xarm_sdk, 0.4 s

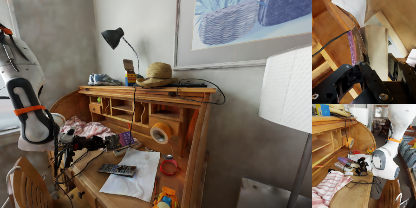R 567 -16 73, 86 -36 -35, -6 61 -79, 34. Camera 318 -598 435, 77 61 -19, 62 -79 1
arm.set_servo_cartesian([566.6, -15.9, 72.6, -114.0, 30.5, -125.5])
arm.set_gripper_position(327)

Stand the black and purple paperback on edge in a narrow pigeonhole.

arm.set_servo_cartesian([552.2, -8.4, 80.8, -123.2, 45.4, -137.4])
arm.set_gripper_position(1)
